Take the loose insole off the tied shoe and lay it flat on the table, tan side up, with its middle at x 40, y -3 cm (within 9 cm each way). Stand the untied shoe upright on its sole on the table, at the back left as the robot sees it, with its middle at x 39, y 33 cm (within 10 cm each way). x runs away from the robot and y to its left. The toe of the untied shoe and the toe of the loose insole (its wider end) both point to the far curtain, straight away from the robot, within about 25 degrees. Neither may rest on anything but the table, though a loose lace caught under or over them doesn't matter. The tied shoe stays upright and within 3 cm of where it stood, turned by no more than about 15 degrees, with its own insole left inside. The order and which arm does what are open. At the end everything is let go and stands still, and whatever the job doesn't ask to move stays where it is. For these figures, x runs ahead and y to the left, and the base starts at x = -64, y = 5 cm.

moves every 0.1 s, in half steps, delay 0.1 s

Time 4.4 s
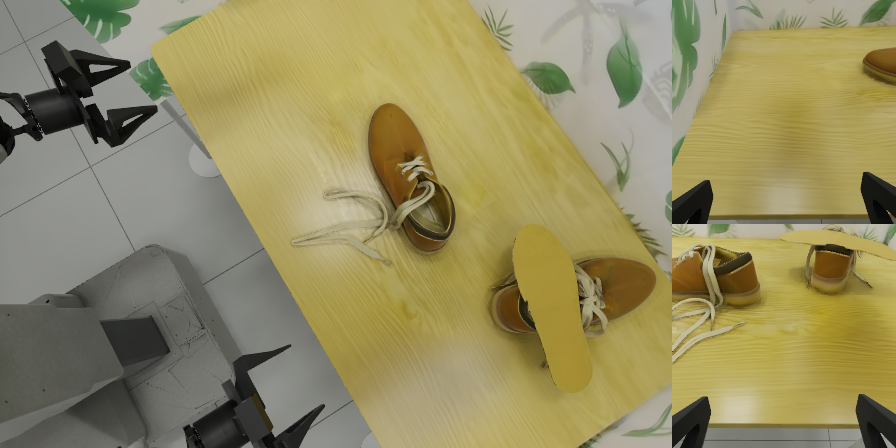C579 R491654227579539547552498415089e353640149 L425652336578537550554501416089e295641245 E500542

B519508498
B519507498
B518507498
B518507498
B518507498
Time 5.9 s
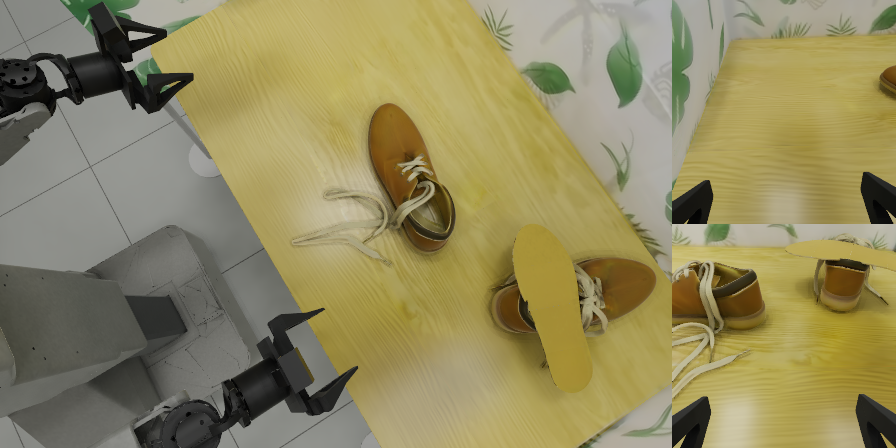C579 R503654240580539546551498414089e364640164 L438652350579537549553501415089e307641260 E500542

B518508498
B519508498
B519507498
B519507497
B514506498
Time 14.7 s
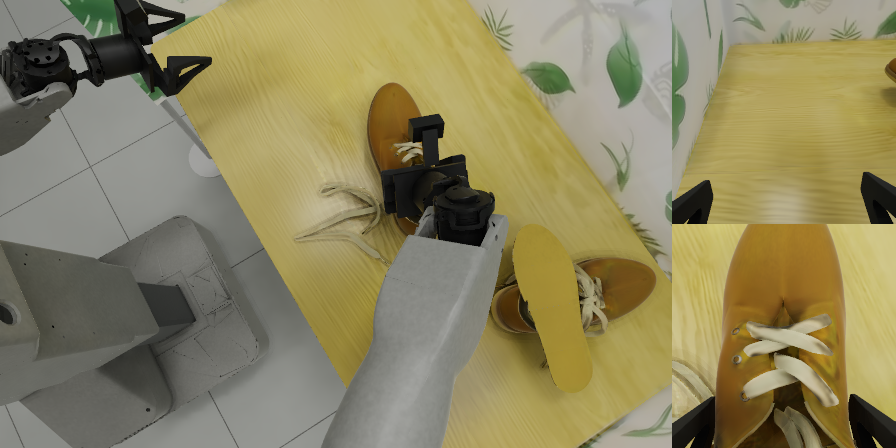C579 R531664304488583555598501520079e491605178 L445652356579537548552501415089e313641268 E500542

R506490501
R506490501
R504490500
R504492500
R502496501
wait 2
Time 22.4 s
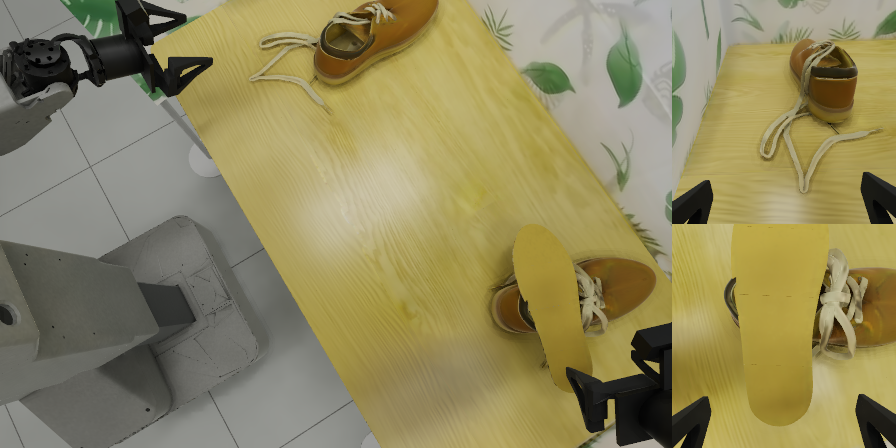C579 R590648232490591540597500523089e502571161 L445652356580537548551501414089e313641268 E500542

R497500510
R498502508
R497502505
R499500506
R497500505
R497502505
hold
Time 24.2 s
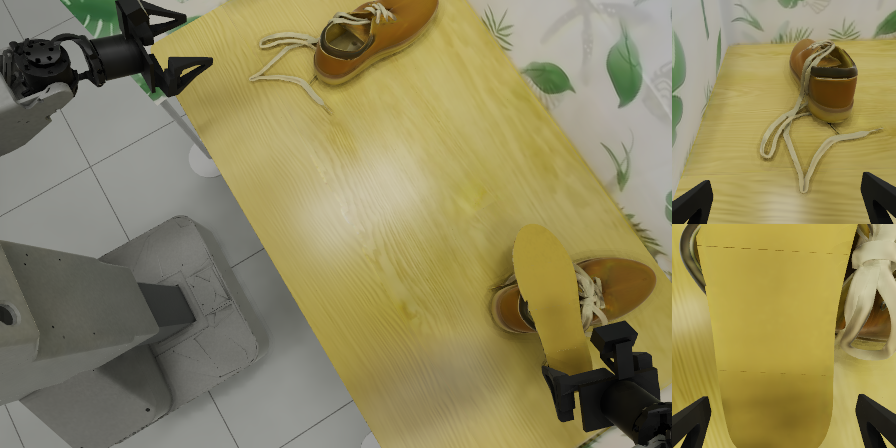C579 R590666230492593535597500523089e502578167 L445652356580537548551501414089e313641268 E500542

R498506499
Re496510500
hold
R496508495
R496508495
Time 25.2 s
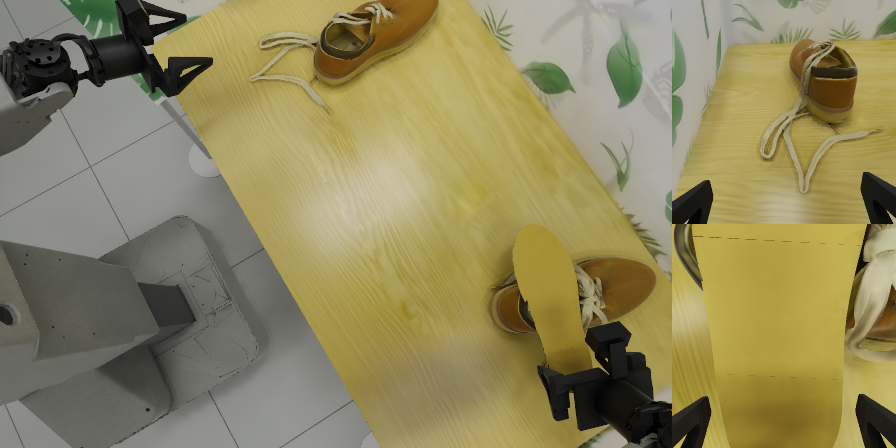C579 R590668230492593535597500523089e502579168 L445652356580537548551501414089e313641268 E500542

R500500500500500500494
R498498499500500500494
R498498499500500500489
R499498497500500500489
R500498500500500500489
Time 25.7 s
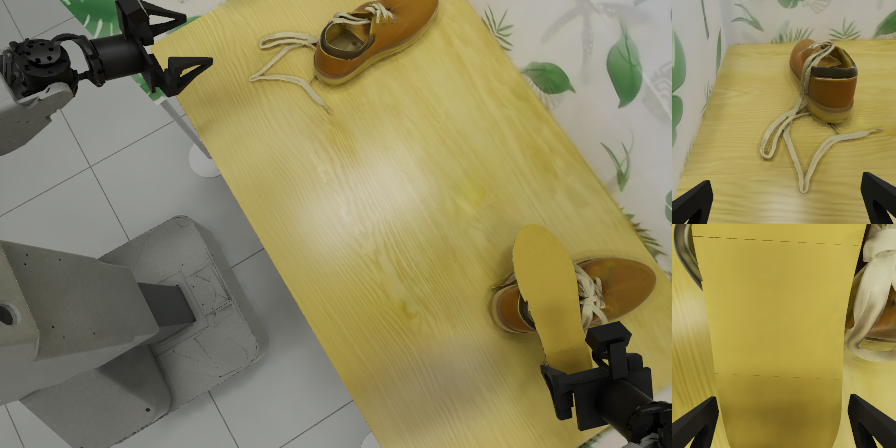C579 R590668230492593535597500523077e502579168 L445652356580537548551501414089e313641268 E500542

R500500500500500500489
R500498500500500500489
R500498500500500500489
R498482508504500500489
R496466519510500503489
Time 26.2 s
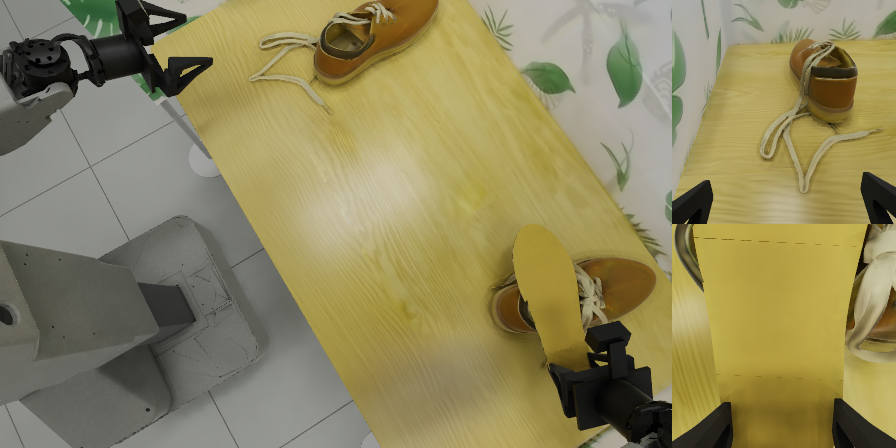C579 R589667231491593536597500524055e502579167 L445652356580537548551501414089e313641268 E500542

R494436529519500504489
R496420530523502504494
R497412528523502504494
R502414529521502503494
R500434523517500503505
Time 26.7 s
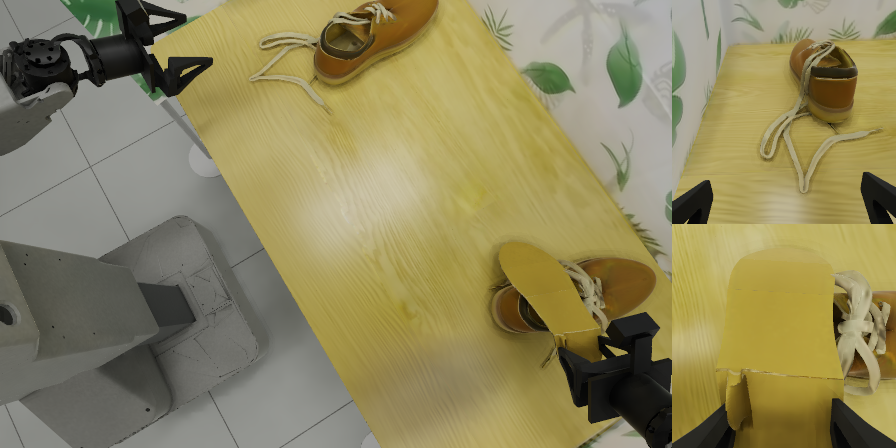C579 R587653238487586550597501523054e501576163 L445652356580537548551501414089e313641268 E500542

R500456516511500502500
R501478505
R502490501
R503492499
R503492499
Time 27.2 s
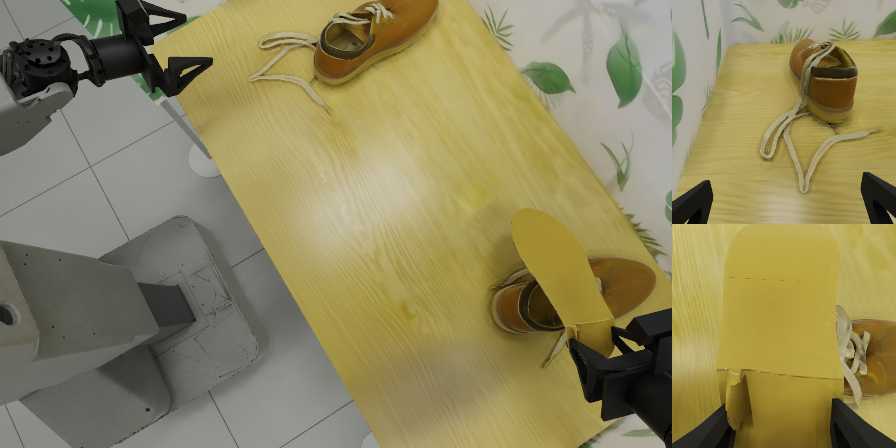C579 R586646241486582555597501524054e501575162 L445652356580537548551501414089e313641268 E500542

R503494499
R503496499
hold
hold
hold
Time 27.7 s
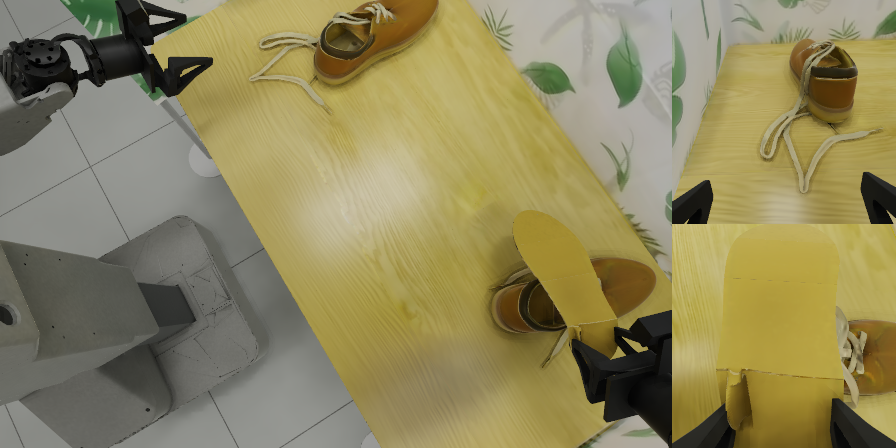C579 R587645241486582555597500524054e501574161 L445652356580537548551501414089e313641268 E500542

hold
hold
hold
hold
R491502516503508499500
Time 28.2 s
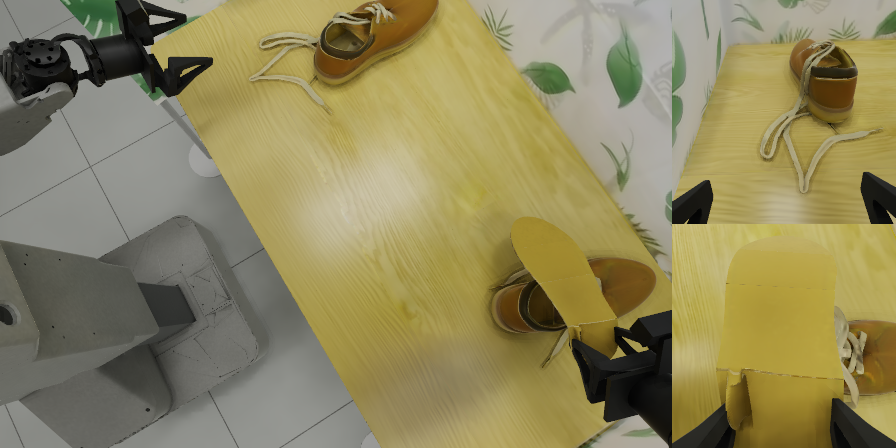C579 R587645241486582555597500523054e501575160 L445652356580537548551501414089e313641268 E500542

R484504530507514500500
R466510554511524502500
R452524565511532502500
R435534578512538503500
R429534588515544502500
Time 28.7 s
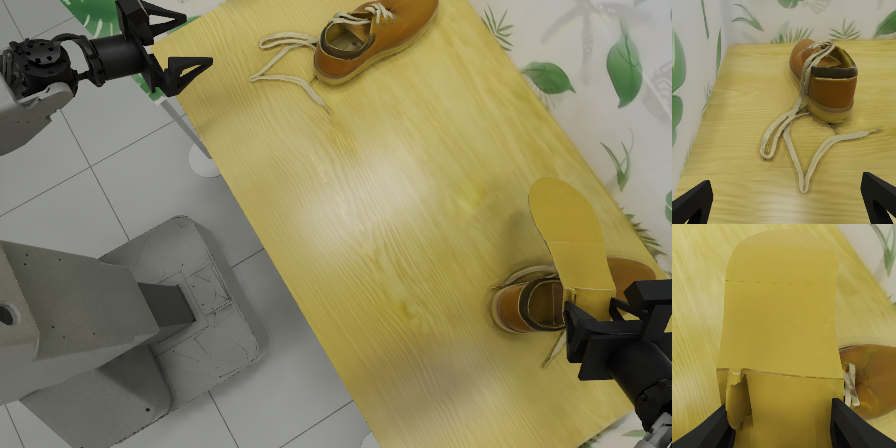C579 R583644255502577564600497501054e498576156 L445652356580537548551501414089e313641268 E500542

R427536592517544503500
R427540589517540503500e466570494
R445538554509524505500e476556502
R452546553499530506500e481556517
R443552569491536511500
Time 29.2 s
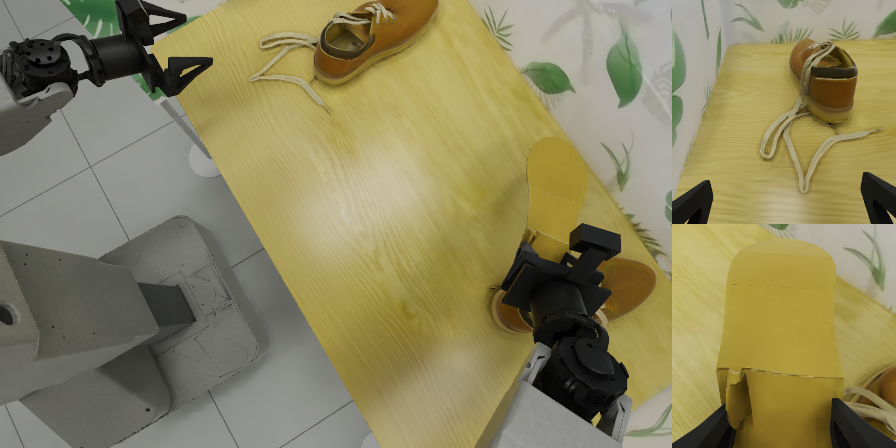C579 R573648271527569567594498465054e493587153 L445652356580537548551501414089e313641268 E500542

R429554588489534514500
R431552594489532515500
R440556586487534513500
R440558583486536515500
R441560577486534515500
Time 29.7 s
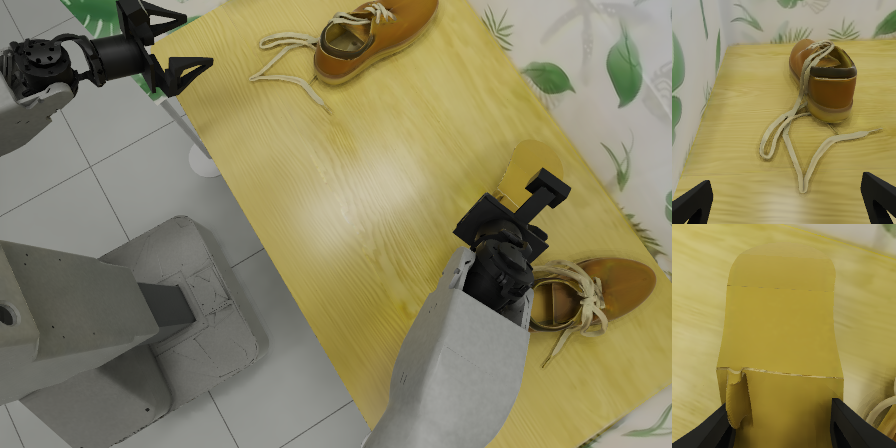C579 R564658287541578547576499435054e490601167 L445652356580537548551501414089e313641268 E500542

R442562571487534513500
R451566552485524517500
R454568538484512523500e502512568
R469566517483504525500e516490549
R492552498483500520500
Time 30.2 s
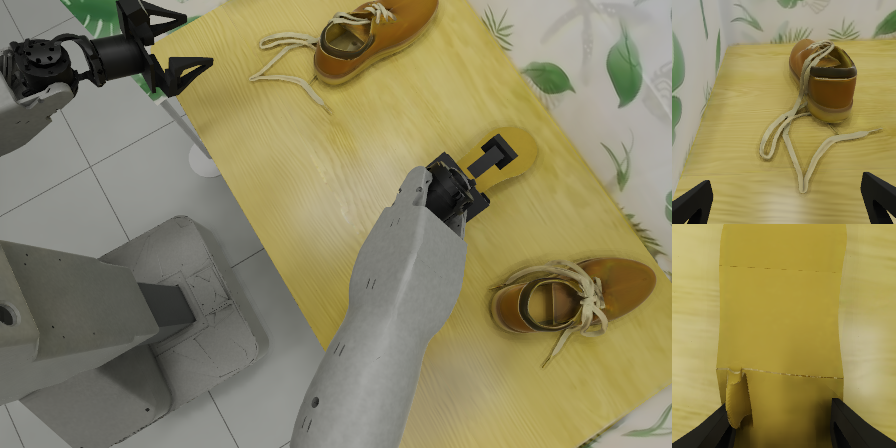C579 R548678300531591526562501421054e487613187 L445652356580537548551501414089e313641268 E500542

R513526494487502513500
R499528497489502510500
R488532500493500508500e519476516
R483530506496498507500e524470510
R502506504
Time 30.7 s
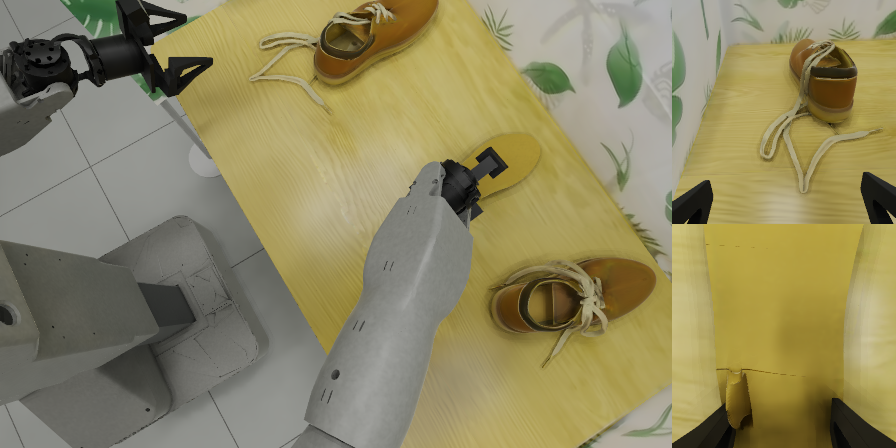C579 R548685297523596517561499421054e489611192 L445652356580537548551501414089e313641268 E500542

R500500500500500500500 B500500500
R500500500500500500500
R496502500
R496502502
R495502501
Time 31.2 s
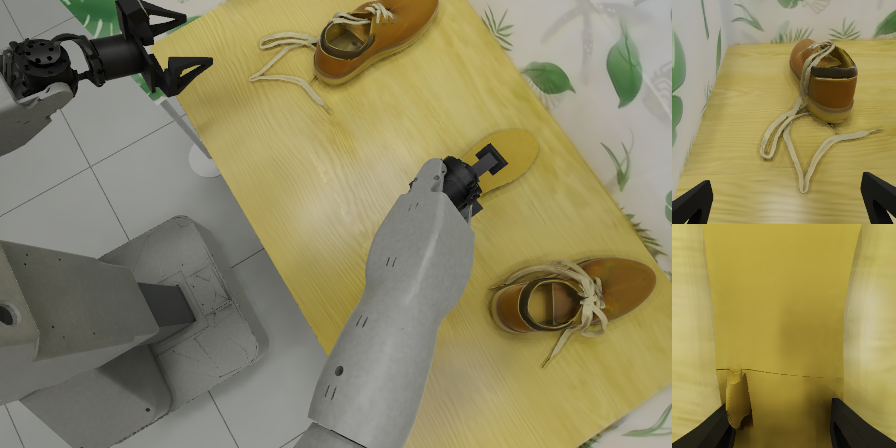C579 R549684298523596518561500421054e490609193 L445652356580537548551501414089e313641268 E500542

R496500502500500500536
R496500500500500500536
R495498501500500500525e518474497
R495496501500498500506e525466496
R506470497
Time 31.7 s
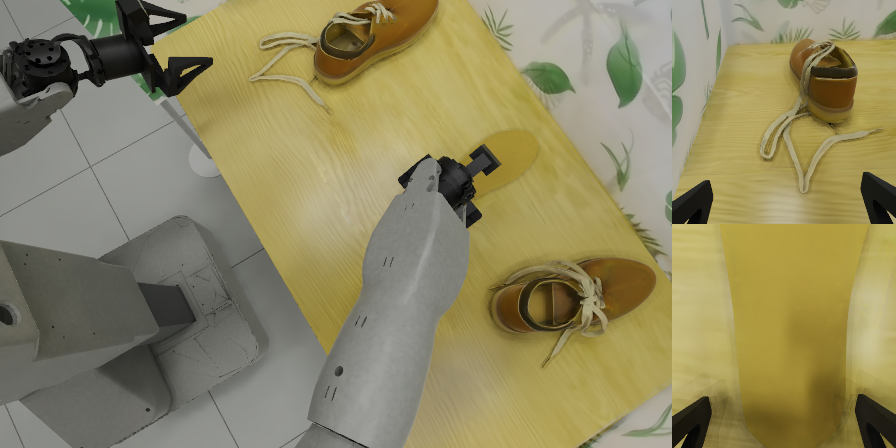C579 R546686298521596518561501421089e491607192 L445652356580537548551501414089e313641268 E500542

R514440499
R499424490503502495500e526456464
R485414482504500493500e529446447
R490404473517500475500
R497406466528502461500
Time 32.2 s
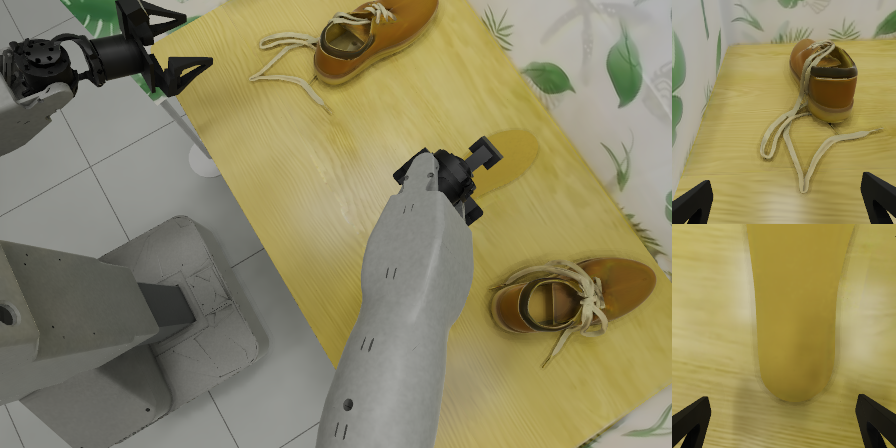C579 R544671297525594521562501421089e496599184 L445652356580537548551501414089e313641268 E500542

R485430459527500462500
R473458451519500472500
R475480464513500482500
R485484477508500486500
R492492490504500493500
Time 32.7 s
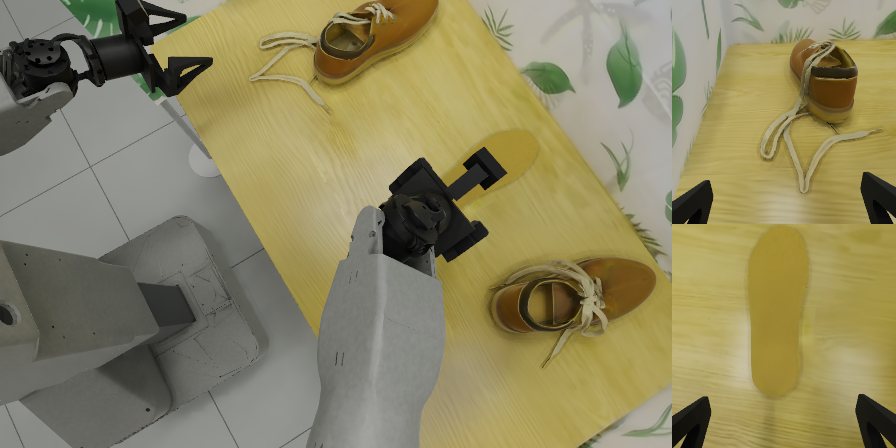C579 R544653289551577538561499421089e494594165 L445652356579537548552501414089e313641268 E500542

R492500498
R497506498
R496506500
R496506500
R496504500
hold
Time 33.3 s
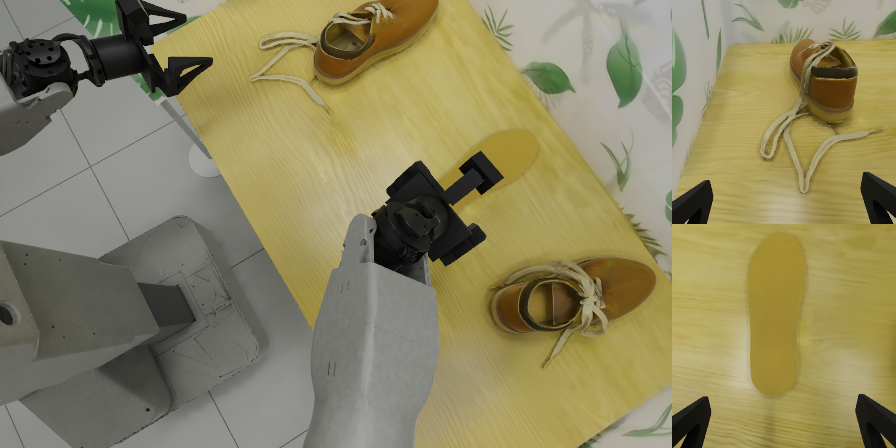C579 R543652289551577539561499421089e494594163 L445652356579537548552501414089e313641268 E500542

hold
hold
hold
hold
hold
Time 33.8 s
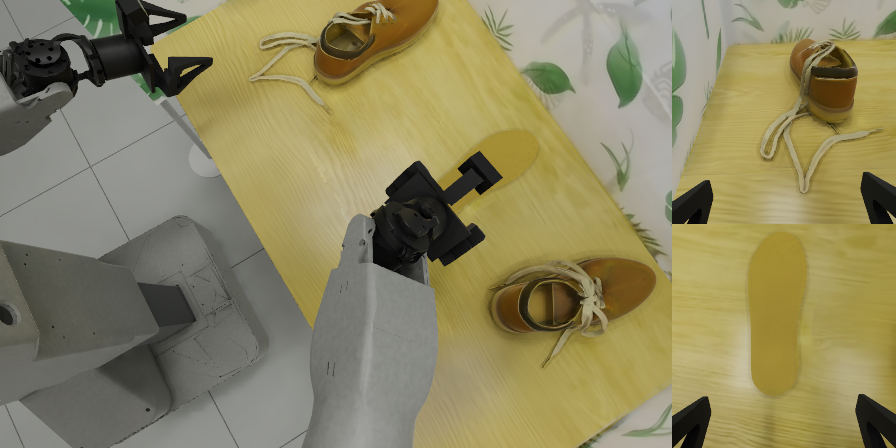C579 R542653289551577539561499421089e494594163 L445652356579537548552501414089e313641268 E500542

hold
hold
hold
hold
hold
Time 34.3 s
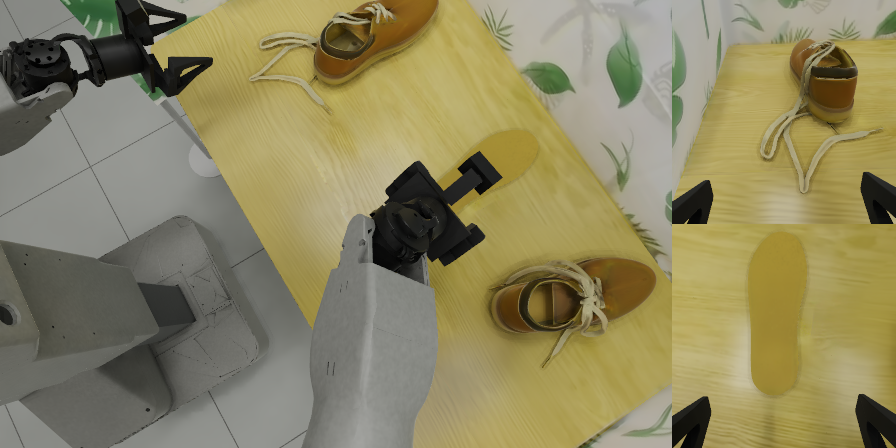C579 R542653289551577539561499421089e494594163 L445652356579537548552501414089e313641268 E500542

hold
hold
hold
hold
hold
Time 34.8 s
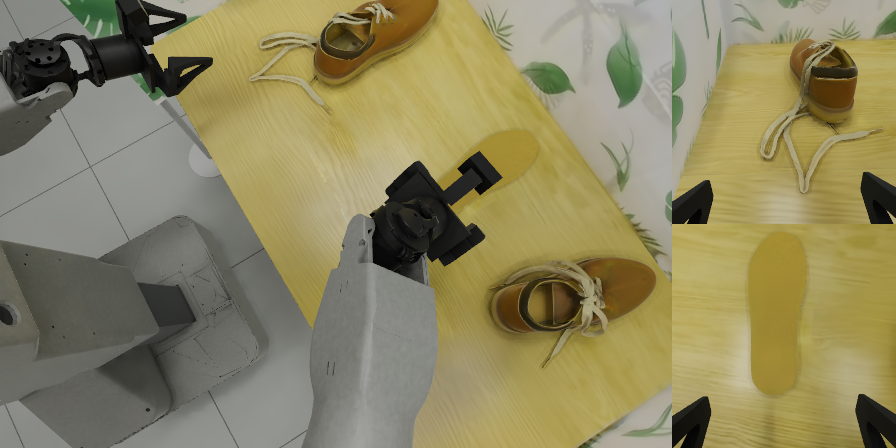C579 R542653289551577539561499421089e494594163 L445652356579537548552501414089e313641268 E500542

done
